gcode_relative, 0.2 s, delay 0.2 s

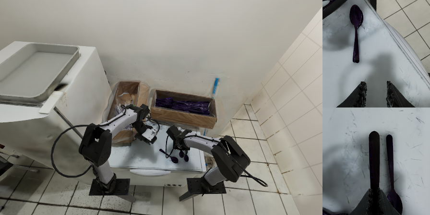R 231 -154 84, 28 -19 -94, -16 -98 15, 7. L 216 52 180, -34 -43 -84, -78 62 1, 23. Camera -116 12 940, 62 -3 -79, -1 -100 3

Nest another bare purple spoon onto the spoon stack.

T1 G91 G1 X-2.9 Y10.9 Z-2.3 A-0.2 B0.7 C7.8 S0.0
T2 G91 G1 X0.0 Y0.0 Z0.0 A0.0 B0.0 C0.0 S23.9
